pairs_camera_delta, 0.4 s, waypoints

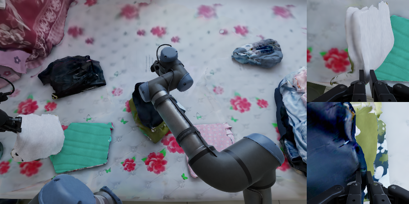R 65 -61 1039, -1 46 89, 83 -49 26, 9. L -599 123 796, 0 48 88, 96 -23 12, 9. Camera 1062, 0 -48 -88

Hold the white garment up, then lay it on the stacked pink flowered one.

R: position x=+44 y=+8 z=+53 rotation rx=-0.6 ry=-0.1 rz=+0.2 grip=-9 | L: position x=-1 y=+0 z=+0 rotation rx=+0.2 ry=-0.1 rz=+0.1 grip=-9
